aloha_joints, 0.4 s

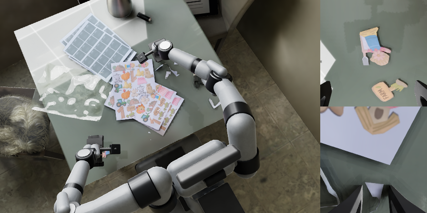R joints -45 13 -48 -54 -33 25 -70, 562 -142 13, 0 -1 -100, 100 0 0, 27. L joints -66 80 -99 -111 -19 4 -42, 264 318 56, 1 0 -100, -91 41 -1, 86. Camera 33 128 1391, 21 -11 -97, -46 -89 0
[-1.157, 1.400, -1.732, -1.940, -0.340, 0.062, -0.740, 0.96, -0.789, 0.228, -0.836, -0.939, -0.569, 0.431, -1.229, 0.30]

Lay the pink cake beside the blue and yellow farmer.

[-1.157, 1.400, -1.732, -1.940, -0.340, 0.062, -0.740, 0.97, -0.796, 0.250, -0.846, -0.969, -0.549, 0.443, -1.228, 0.31]
